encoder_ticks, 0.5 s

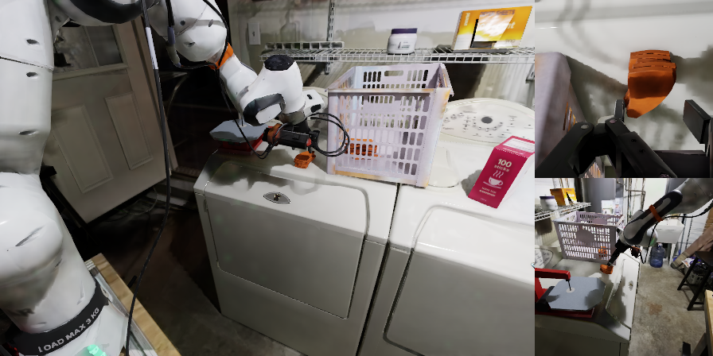R joints 0 22 1 -116 30 168 -39, 714 5 68, 50 13 -86, -23 97 1, 58. Camera 44 -455 449, 62 58 -52, 67 -75 -4
2053,2303,2060,723,2393,3965,1609,58

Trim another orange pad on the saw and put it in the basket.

2033,2344,2088,732,2420,4003,1575,59
